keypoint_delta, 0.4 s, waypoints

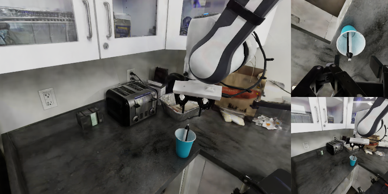R 187 322 523, 9 98 17, -93 2 36, 58. Camera 591, 1 44 90, 100 -2 0

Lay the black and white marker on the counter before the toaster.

R508595542499498512513494520
